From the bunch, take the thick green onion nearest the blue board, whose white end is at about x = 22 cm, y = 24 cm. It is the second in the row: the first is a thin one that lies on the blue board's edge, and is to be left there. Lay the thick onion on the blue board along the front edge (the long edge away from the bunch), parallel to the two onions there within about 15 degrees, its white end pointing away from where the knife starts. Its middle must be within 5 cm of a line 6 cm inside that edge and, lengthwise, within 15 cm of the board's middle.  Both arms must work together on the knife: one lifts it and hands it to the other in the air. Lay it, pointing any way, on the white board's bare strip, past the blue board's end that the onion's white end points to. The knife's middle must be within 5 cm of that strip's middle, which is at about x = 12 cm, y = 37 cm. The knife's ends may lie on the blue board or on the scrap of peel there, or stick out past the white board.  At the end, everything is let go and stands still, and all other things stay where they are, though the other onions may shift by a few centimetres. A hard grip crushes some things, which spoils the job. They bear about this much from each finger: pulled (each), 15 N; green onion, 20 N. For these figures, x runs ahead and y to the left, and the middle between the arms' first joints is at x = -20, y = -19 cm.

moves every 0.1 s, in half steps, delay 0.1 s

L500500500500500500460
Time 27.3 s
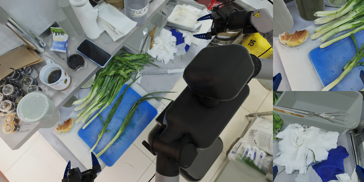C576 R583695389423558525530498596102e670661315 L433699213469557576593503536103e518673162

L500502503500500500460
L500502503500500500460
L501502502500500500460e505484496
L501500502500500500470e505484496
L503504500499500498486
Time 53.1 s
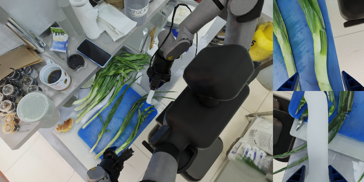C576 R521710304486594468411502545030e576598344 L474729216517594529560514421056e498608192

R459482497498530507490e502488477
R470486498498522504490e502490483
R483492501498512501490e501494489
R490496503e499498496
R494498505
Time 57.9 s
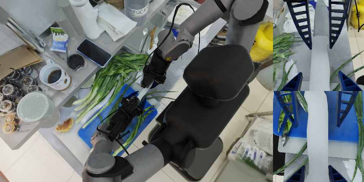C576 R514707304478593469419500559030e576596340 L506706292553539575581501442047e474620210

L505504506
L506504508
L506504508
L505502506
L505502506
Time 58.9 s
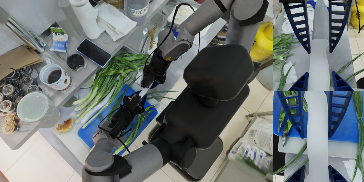C576 R514707304478593469419500559030e576596340 L508707294554540575581500442030e473621211

L500500500500500500471
R500500500500500500515
R500500500500500500515
R500500500500500500513
hold
hold
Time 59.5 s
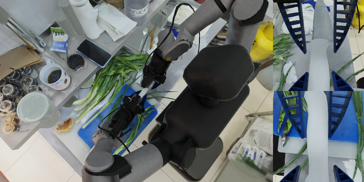C576 R514707304478593469419500559044e576596340 L508707294553540575581500442030e473621211

hold
hold
R503490503500500500516
R506478508500500500516
R505480506500500500508
R503480507
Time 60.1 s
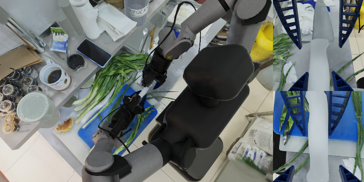C576 R515705304478593469419500559059e579595341 L508707294553540575581500442030e473621211

R508476509
R506472511
R506472511e526502520
R505472509e525504521
R504482502
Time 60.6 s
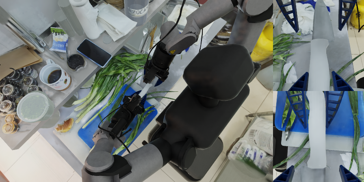C576 R516699307478593470419500559059e584595343 L508707294553540575581500442030e473621211

R501494502
hold
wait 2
L490500500502496499490e499504496
L459502500505488496490e497514484
L415508494508476494490e495528468
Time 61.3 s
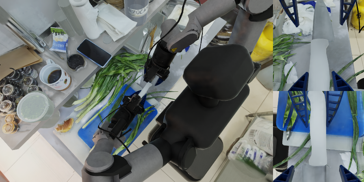C576 R517697307478593469419500559059e585595344 L506707294552538576582500443030e473622209

L376518480508464491490e496542451
L347528454508454491490e501550438
L329538420509448492490e510556427
L326548378506444492490e520560420
L338560335502442493490e534558415
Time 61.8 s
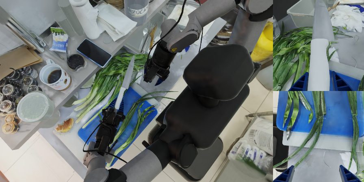C576 R517697307478593469419500559059e585595344 L471712283523528593597497476030e474633195

L364562298497442497490e546552417
L396556270494444502490e551536433
L438552259488448502490e561532435
L473540267487454500490e563526441
L500524291486462499490e562518452
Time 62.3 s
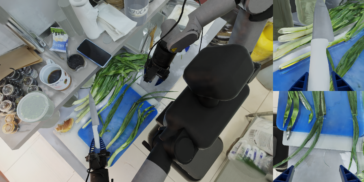C576 R517697307478593469419500559059e585595344 L443725224474531591596497528030e488645175

L520514321487470500490e558512460
L525506366488478502490e547508472
L518504421492486499490e529502484
L508500468496494498490e511500494
L501498494
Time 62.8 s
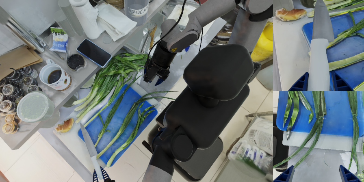C576 R517697307478593469419500559059e585595344 L447727195459538583590500544030e498648168

hold
hold
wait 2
L490510498500494500490
L482518497500488500490
L481520495501486502490
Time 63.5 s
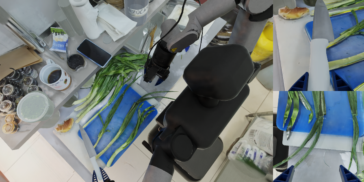C576 R517697307478593469419500559059e585595344 L446728194457539581588500547030e499648167

L485516497501488502490e523516487
L485518497502488499490e524514488
L480516498502488499490
L479520496501486502490
L483516498501488502490
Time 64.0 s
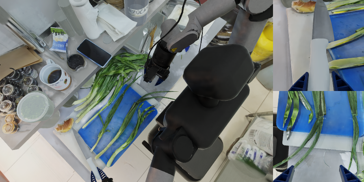C576 R517697307478593469419500559059e585595344 L441733193447538576582500557030e503651165

L485518497500488500490
L482518497500486500490
L480520498500486500490
L483516498500490500490
L486518501501490502490
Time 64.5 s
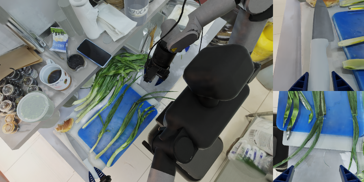C576 R517697307478593469419500559059e585595344 L436738192439538569575500566030e505654164

L488526504500488500490
L491528508502488499490
L491520508503492500490
L494520505
L495524504
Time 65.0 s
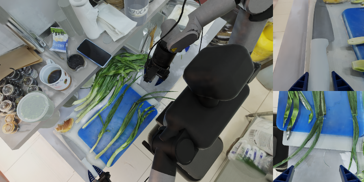C576 R517697307478593469419500559059e585595344 L433743193433538564569500572030e507659163

L498522501
L500514500
L500506497499500498514
L500502497499500498513
L502490496498500501511
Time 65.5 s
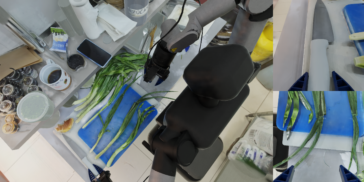C576 R517697307478593469419500559059e585595344 L433747194433538564569500572041e507662163

L503478495
L505484496
L506484495
L508478494
L508474494
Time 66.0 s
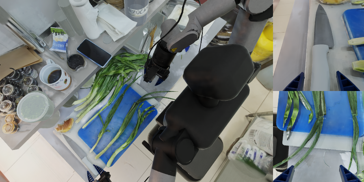C576 R517697307478593469419500559059e585595344 L434742193433537564569500573042e507658163

L508476494
L506476492
L506474492
L506480495
L505492496
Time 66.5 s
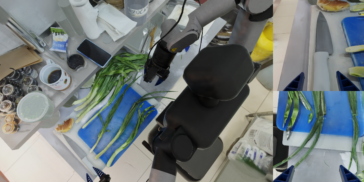C576 R517697307478593469419500559059e585595344 L435735191433537564569500573042e506651164

hold
hold
hold
hold
hold
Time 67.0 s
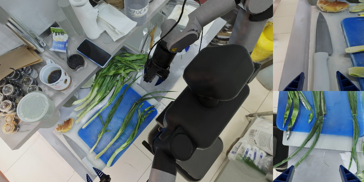C576 R517697307478593469419500559059e585595344 L435734191433537564569500572042e506650164

hold
hold
hold
hold
hold
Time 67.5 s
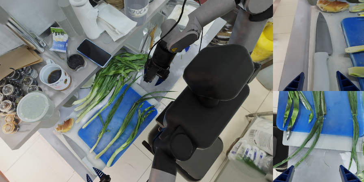C576 R517697307478593469419500559059e585595344 L435734191433537564569500572042e506650164

hold
hold
hold
hold
hold
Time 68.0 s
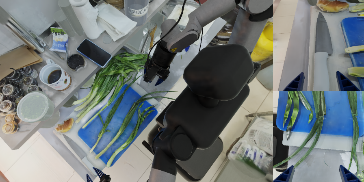C576 R517697307478593469419500559059e585595344 L435734191433537564569500572042e506650164

done
